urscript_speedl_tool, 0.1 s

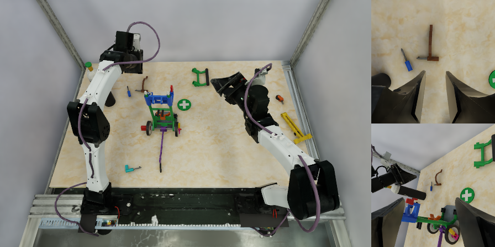R 105 681 553, -40 9 91, 55 82 16, 76. L -245 763 718, 7 72 69, 100 0 -10, 30. Camera 946, -3 87 49, 100 4 0

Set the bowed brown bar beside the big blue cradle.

speedl(in_tool([0.000, 0.000, 0.000, 0.00, 0.00, 0.00]), a=5) # right
rq_move(36) # right
speedl(in_tool([-0.050, -0.020, 0.095, 0.00, 0.00, 0.00]), a=5) # left
rq_move(168) # left
